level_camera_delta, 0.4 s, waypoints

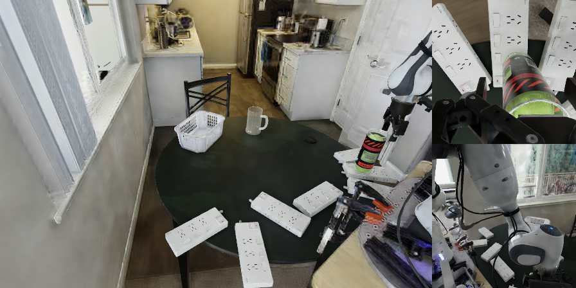R 739 516 849, 2 100 0, -23 0 -97, 87. Camera 738, 1 55 83, 100 -1 0

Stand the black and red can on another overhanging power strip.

R497491490501502499501
